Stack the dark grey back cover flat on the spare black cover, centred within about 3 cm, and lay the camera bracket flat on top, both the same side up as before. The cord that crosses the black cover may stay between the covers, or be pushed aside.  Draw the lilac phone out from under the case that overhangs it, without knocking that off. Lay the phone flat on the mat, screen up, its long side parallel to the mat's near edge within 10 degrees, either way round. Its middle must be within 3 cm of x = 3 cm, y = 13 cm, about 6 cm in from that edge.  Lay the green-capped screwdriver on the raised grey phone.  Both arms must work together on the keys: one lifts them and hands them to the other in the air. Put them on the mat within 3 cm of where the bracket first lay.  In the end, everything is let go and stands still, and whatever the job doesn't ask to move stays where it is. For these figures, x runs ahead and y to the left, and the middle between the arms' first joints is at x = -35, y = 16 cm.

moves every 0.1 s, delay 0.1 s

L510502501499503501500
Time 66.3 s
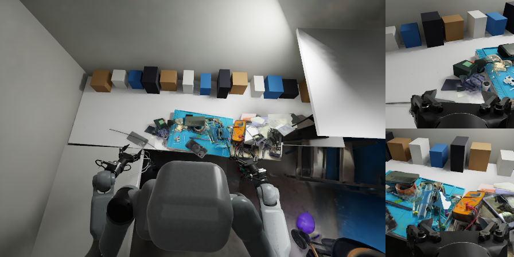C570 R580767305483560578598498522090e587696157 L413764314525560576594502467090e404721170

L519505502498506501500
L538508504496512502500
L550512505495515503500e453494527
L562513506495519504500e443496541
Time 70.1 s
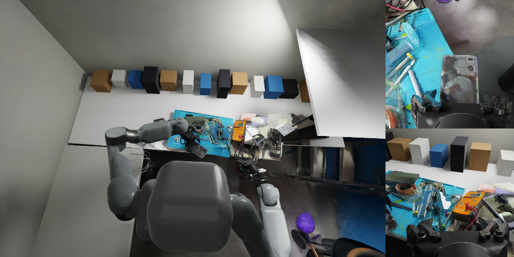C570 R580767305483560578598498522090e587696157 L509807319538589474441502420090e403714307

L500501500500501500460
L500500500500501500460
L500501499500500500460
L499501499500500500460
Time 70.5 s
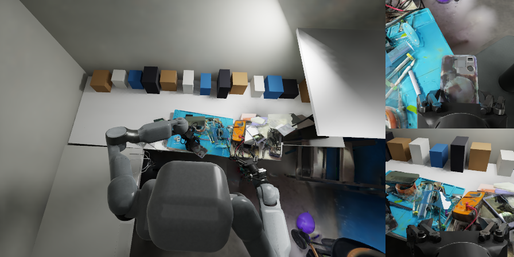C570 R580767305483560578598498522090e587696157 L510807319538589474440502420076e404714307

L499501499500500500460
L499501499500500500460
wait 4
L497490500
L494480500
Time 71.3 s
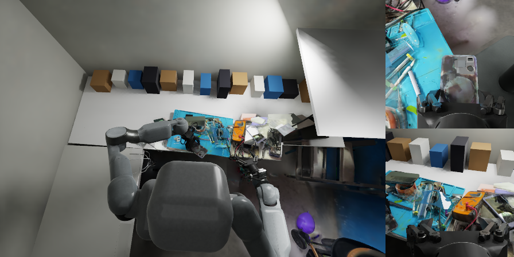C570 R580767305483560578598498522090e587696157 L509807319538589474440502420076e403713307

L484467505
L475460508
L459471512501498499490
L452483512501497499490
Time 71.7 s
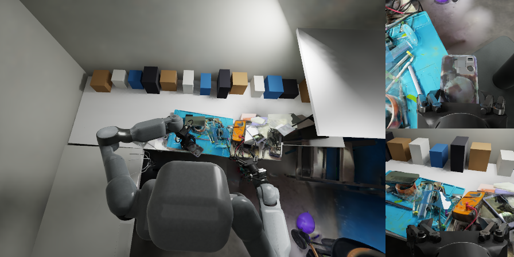C570 R580767305483560578598498522090e587696157 L500796320538589474440501420076e394708305

L442493513500496500490e460494470
L440494514e463495467
L438496514500497499490
L437497515500496500490
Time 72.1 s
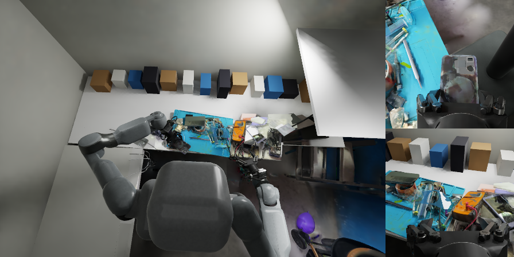C570 R580767305483560578598498522090e587696157 L476794324538589474443501418076e379704294

L436497515500496500490
L437497516500496500490
L436496518501496500490
L436496518501496500490e483494475
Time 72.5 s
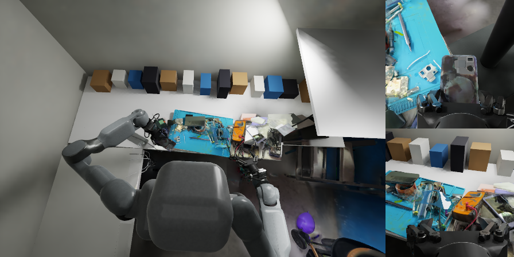C570 R580767305483560578598498522090e587696157 L450794328539588475447500415076e368699283

L435497518500495500490e486496477
L435499517500495499490
L435504516501496499490
L435509515501497500490
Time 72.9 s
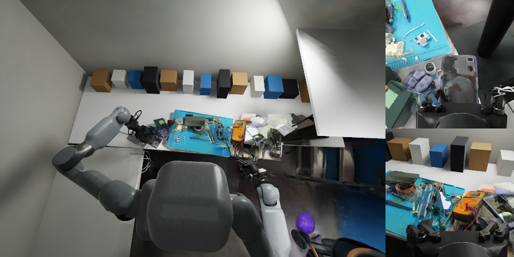C570 R580767305483560578598498522090e587696157 L424795334541588477450500413076e363696275

L443520510
L450528508
L466527505
L478521505
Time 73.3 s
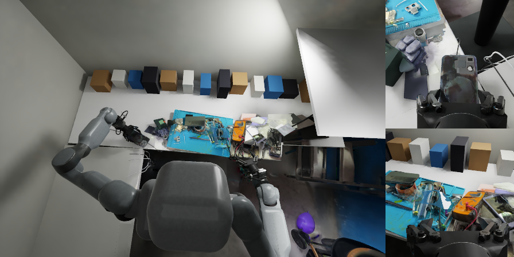C570 R580767305483560578598498522090e587696157 L402803337541588477452500412076e363697273

L489517505
L493516504
L498515503
L500514504
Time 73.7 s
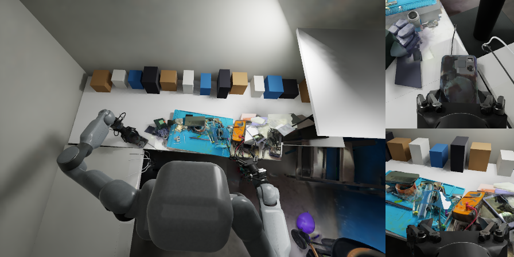C570 R580767305483560578598498522090e587696157 L397811337541588478452500412076e365700275

L501508503
L502501503
L502499503
L502499503
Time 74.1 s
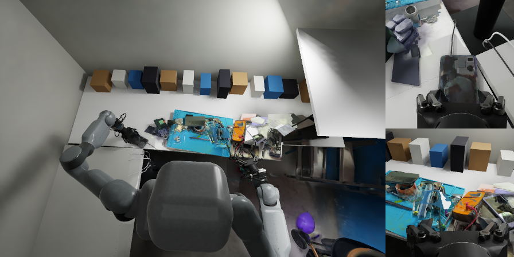C570 R580767305483560578598498522090e587696157 L397814338541588478452500412076e366702277

L502499503
L502499503
L502499503
L502499502
L501499502
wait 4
L500499500500500500515
L500500500500500500515
L500500500500500500513
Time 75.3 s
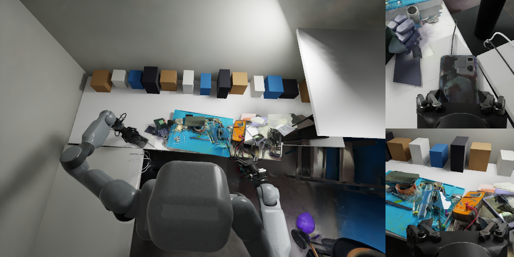C570 R580767305483560578598498522090e587696157 L397814338541588478452500412081e366702277

hold
hold
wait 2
L501489500
L501479500
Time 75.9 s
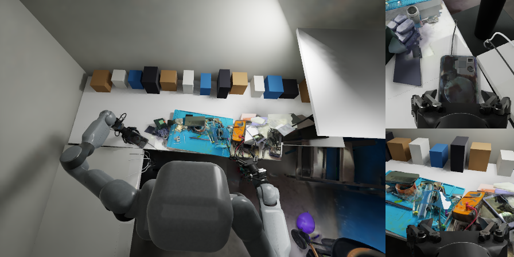C570 R580767305483560578598498522090e587696157 L397813338541588478452500412089e365701276

L507470501500500500465
L513467500500500500465
L532466499501500500474
L545467498501500500492
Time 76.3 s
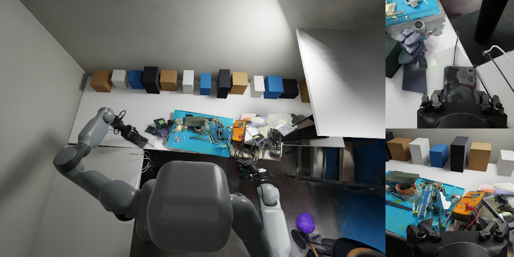C570 R580767305483560578598498522090e587696157 L401802338541588478453500411059e363697274

L555479497501494499500
L555489498501485500500
L557499495500481501500
L563502494500480501500
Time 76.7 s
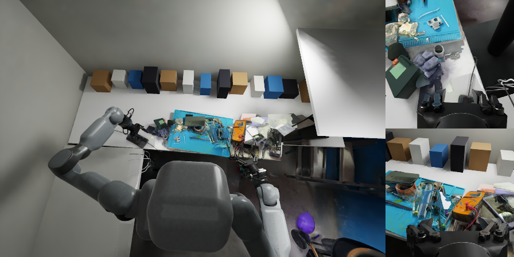C570 R580767305483560578598498522090e587696157 L421795339543589486469501405055e361695272

L568504494500481500500
L571504494501482500500
L570504494501482500500e512527507
L569503492500482500500e516533509
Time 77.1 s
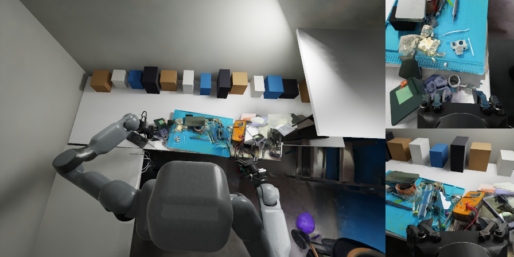C570 R580767305483560578598498522090e587696157 L447796338543590501499502400055e363699273

L560502493500484499500
L550502494500488500500
L530502497500492500500
L512502499501497503500
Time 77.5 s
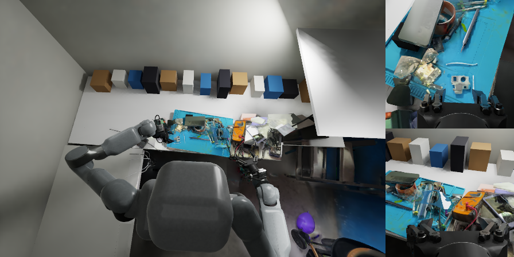C570 R580767305483560578598498522090e587696157 L470797337543589511521501402055e369705280

L502503498
L501501498
L499501499
hold
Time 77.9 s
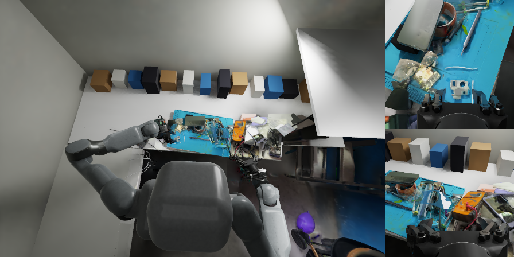C570 R580767305483560578598498522090e587696157 L472797337541590512523503403055e371699286

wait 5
L503507500
L507513500499500500500
L509518499
L508518501e510500513
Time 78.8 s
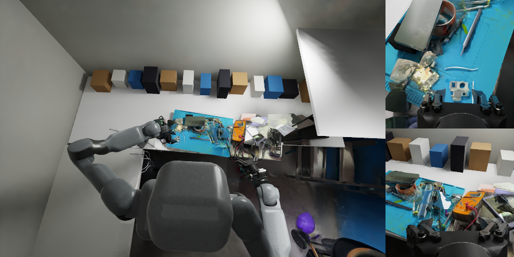C570 R580767305483560578598498522090e587696157 L473800337541590512523502403055e372700287

L506516501e509496513
L504513502
L502507502
L501503500
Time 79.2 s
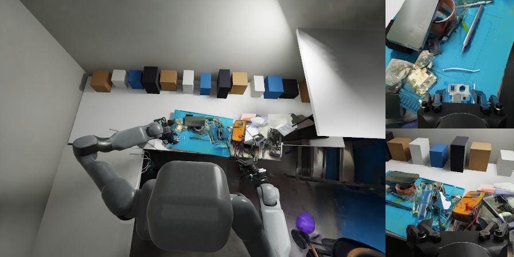C570 R580767305483560578598498522090e587696157 L476806337541590511523502403055e375701291

L500503499500501500460
L500502499500501500460
L498503500500500500460
L498503500500500500460
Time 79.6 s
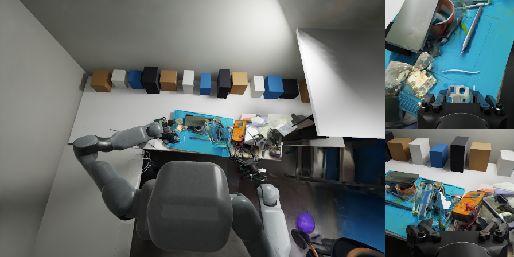C570 R580767305483560578598498522090e587696157 L477806337542590511522502402043e376701292

L498503499499500501460
L498503499499500501460
L497503499
L497503499
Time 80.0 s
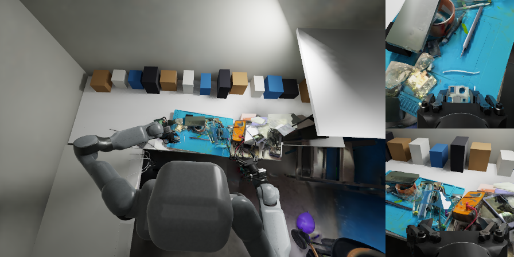C570 R580767305483560578598498522090e587696157 L477806337542590511522502402043e376701292

L497503499
L497503499
L497503499
L497503499
L497503499
L498503499
L495492499
L493481499
L481469501
L471464502
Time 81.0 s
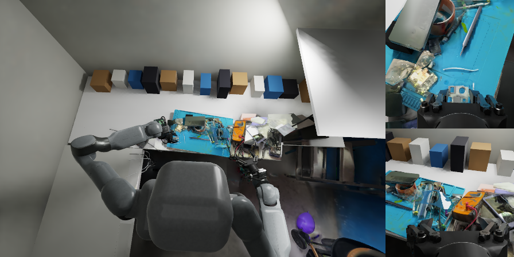C570 R580767305483560578598498522090e587696157 L474802337541591510522501402043e373698290

L452477503e474470473
L444490501e475474469
L433499499
L432499501
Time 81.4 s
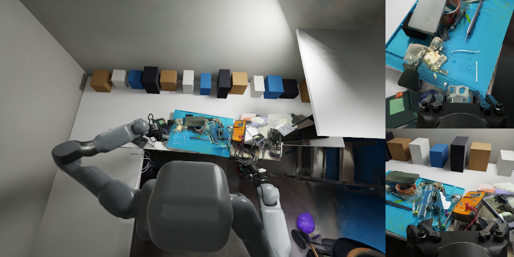C570 R580767305483560578598498522090e587696157 L455794337542590510521501402043e364688279

L431499502499499500490
L431499502
L430502504
L430506503499499501490
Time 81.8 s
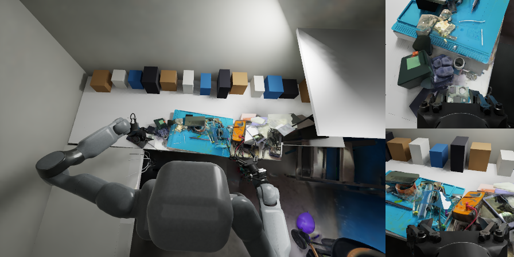C570 R580767305483560578598498522090e587696157 L428794337542590509521500402043e357684266

L437518502e496506485
L445527503e499511493
L461529500
L472524500
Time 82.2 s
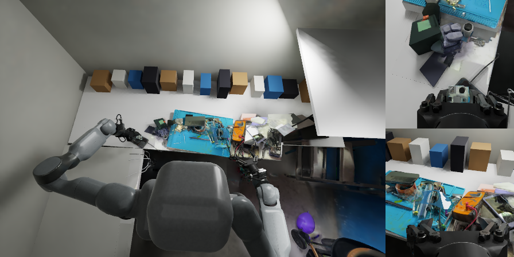C570 R580767305483560578598498522090e587696157 L405801338542590508521499402043e356685261

L487519501
L491519500
L496517500
L498516499
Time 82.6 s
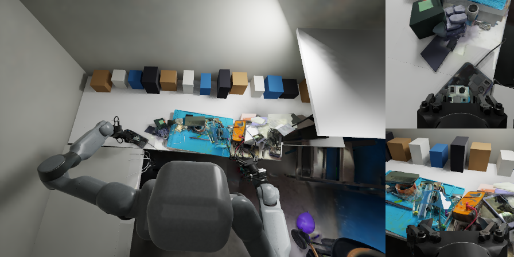C570 R580767305483560578598498522090e587696157 L400809339541591509522499402043e357687263

L499509499
L500503499
hold
hold
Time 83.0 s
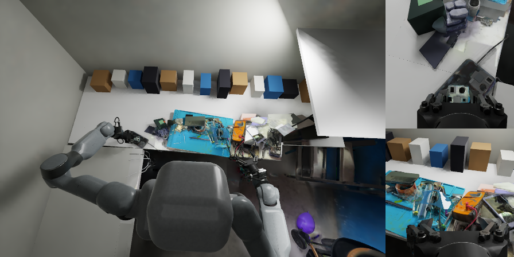C570 R580767305483560578598498522090e587696157 L399812339542591509522499402043e357688265

L500501499500500500517
L500501499500500500517
L500501499500500500515
hold
